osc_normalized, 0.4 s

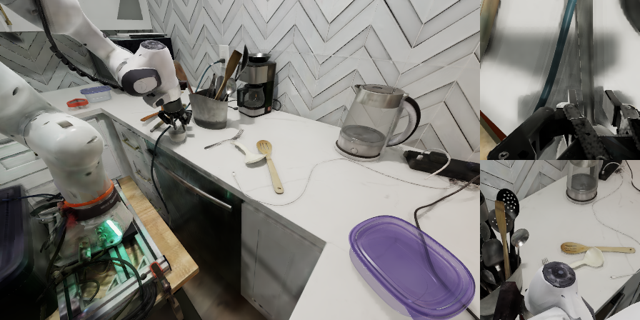R 372 153 34, 22 26 -94, 77 -64 0, 30. Camera 42 -592 411, 55 60 -58, 73 -68 0

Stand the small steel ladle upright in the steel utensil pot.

[0.002, 0.001, 0.003, -0.013, -0.004, -0.005, 0.37]
